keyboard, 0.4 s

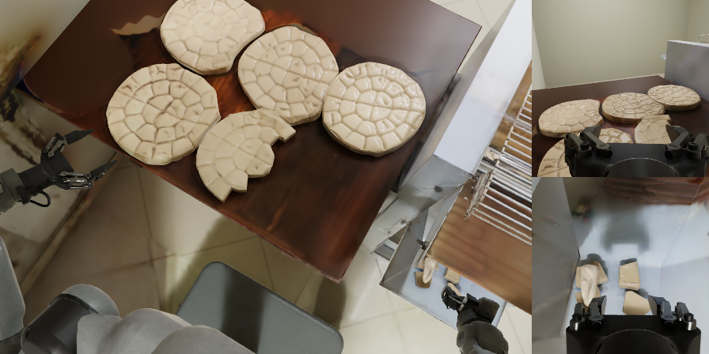R 537 1436 127, 18 87 46, 93 0 -36, 58. L -341 982 385, 76 28 59, 61 -1 -79, 89. Camera 1217, 0 95 31, 100 0 0

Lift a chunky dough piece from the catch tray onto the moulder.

R> d14 f24 w18 x1
